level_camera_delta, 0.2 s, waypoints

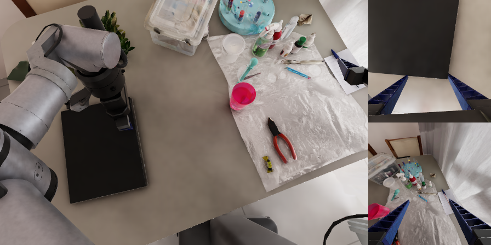R 417 508 291, -13 58 80, 99 1 15, 103. L -161 678 210, 5 99 -17, -23 17 96, 103. Camera 708, 0 97 26, 100 0 0

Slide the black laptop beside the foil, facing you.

L506502480498505500500
